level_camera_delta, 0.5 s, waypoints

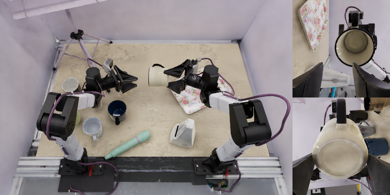R 98 765 508, -87 12 47, 8 99 -10, 83. L -54 798 511, 89 13 44, 11 -99 7, 46. Camera 966, 0 88 47, 100 0 0

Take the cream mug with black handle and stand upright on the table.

R490477486508495509459 L507485497505504489501
